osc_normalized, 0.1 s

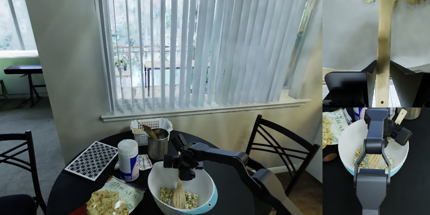R 613 198 158, 65 -10 -76, 24 97 8, 18. Camera -98 517 818, 87 -26 -41, -28 -96 2

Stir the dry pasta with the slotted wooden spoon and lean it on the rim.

[0.000, -0.004, 0.001, 0.000, 0.000, 0.000, 1.00]
